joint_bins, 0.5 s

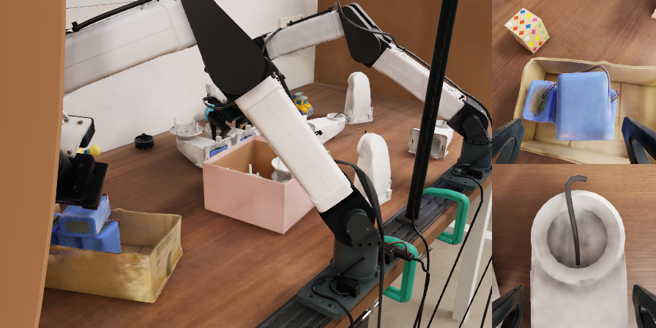R joints 21 148 128 -48 8 19, 549 -68 38, 40 0 -92, 0 -100 0, 81. L joints 50 126 107 -78 44 109, 344 484 147, 49 -50 -72, -79 -60 -12, 79. Camera -289 807 480, 61 -69 -40, -75 -66 -1

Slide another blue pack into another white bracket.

128 115 145 101 130 132 223 128 128 128 128 128 128 216
